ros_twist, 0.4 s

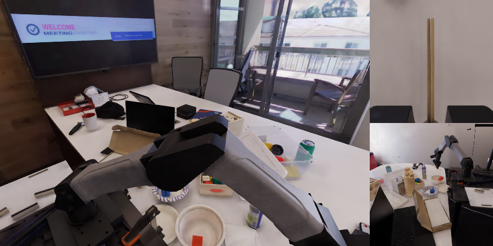R 262 -460 65, 24 -25 -94, -68 -74 2, 7. Camera -31 -405 592, 63 64 -44, 70 -71 -2

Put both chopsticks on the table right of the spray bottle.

twist: {linear: {x: 0.002, y: -0.027, z: -0.050}, angular: {x: 0.00, y: -0.01, z: 0.02}}
gripper: {position: 0.000}
